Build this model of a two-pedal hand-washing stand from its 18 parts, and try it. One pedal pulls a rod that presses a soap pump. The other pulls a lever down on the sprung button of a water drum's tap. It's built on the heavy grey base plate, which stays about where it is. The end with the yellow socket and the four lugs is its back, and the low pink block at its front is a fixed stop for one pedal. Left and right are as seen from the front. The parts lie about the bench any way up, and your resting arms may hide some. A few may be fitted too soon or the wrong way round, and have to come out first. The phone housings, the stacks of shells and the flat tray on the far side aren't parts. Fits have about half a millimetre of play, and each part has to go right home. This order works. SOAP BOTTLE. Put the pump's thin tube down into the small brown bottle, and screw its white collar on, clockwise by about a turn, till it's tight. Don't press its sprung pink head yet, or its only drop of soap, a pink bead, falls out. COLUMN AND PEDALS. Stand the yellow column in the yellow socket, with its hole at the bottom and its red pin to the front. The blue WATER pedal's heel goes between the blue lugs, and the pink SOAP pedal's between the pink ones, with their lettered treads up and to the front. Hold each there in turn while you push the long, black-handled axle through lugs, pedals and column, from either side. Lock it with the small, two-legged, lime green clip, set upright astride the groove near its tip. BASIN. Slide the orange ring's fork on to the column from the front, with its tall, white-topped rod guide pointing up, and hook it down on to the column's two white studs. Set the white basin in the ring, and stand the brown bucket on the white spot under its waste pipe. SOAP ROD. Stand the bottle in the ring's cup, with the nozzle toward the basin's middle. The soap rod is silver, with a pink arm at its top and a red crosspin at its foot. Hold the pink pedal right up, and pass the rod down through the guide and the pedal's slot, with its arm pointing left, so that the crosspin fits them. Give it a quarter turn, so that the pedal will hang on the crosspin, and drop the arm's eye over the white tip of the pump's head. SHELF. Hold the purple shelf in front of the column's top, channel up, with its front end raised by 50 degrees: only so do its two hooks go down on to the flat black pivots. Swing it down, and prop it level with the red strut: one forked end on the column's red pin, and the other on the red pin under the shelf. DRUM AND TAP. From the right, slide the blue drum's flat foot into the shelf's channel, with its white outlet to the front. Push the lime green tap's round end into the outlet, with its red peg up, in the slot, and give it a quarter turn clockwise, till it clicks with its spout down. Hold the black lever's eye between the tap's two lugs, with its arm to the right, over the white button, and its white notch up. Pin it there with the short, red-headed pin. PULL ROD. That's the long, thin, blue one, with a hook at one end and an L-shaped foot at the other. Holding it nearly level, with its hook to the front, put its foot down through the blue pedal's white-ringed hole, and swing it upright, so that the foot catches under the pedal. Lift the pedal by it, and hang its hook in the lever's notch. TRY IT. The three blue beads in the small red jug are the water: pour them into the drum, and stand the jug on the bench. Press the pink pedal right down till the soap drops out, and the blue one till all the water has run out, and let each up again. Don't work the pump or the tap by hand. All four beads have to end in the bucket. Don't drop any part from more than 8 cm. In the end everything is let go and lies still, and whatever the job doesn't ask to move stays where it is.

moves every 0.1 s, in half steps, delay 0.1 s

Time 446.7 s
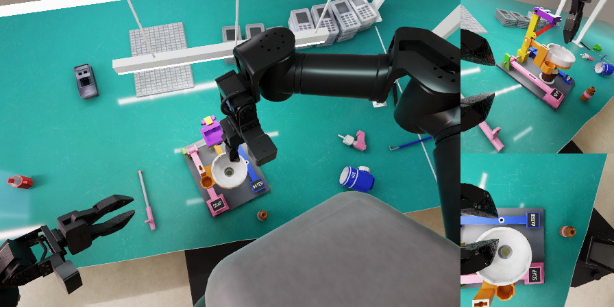C574 R508679297510597478410499456031e579595298 L434681264568556547488572431040e405618165

R526522525505512529500e592520485
R539524533510516534500e618524474
R545518534512514535500e622522464
R540508527511510528500e602516461
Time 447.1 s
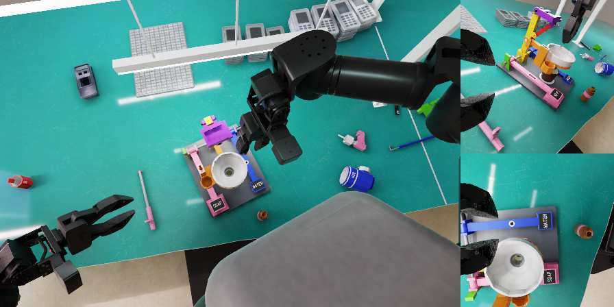C574 R513683303488598484409483463031e595598295 L434681264568556547488572431040e405618165

R529502517509508518500e568508471
R510498502505502509500e529502487
hold
hold
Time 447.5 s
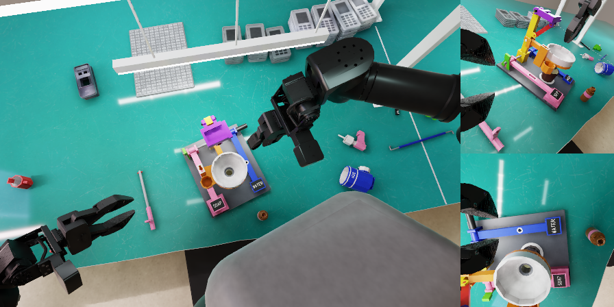C574 R518684307477597490410475465031e607600290 L434681264568556547488572431040e405618165

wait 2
R500502502500502502500e502502498
R499508508499506504500e507510495
R499518516501510508500e512518488
R500526526502516513500e521528481
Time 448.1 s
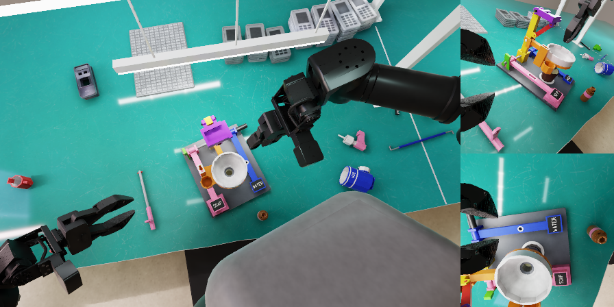C574 R518684307474596491410472467031e609602289 L434681264568556547488572431040e405618165

R506536534502522514500e529534473
R513542543503526517500e534538465
R525548553507528519500e542540457
R542554560509530518500e547540449
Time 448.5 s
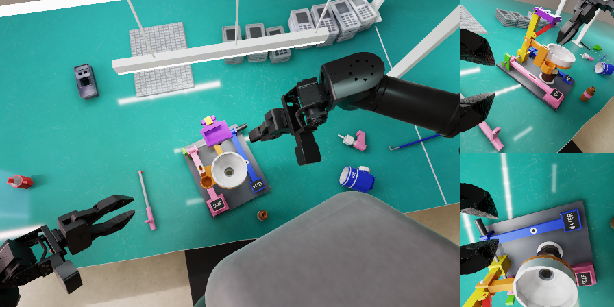C574 R519691315461592499410462479031e615608283 L434681264568556547488572431040e405618165

R564560566513532517500e551536442
R587560570518532515500e554530434
R614560568521530510500e557522429
R635556566523528506500e555514428
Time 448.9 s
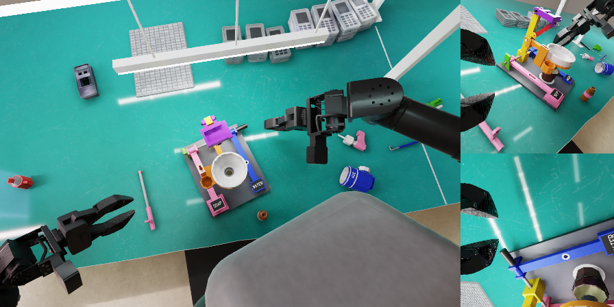C574 R532702330452586519412452493031e625614271 L434681264568556547488572431040e405618165

R654548559526522500500e555502426
R668538547529514495500e553490428
R670524536532506491500e550478432
R669512519531498487500e547468437
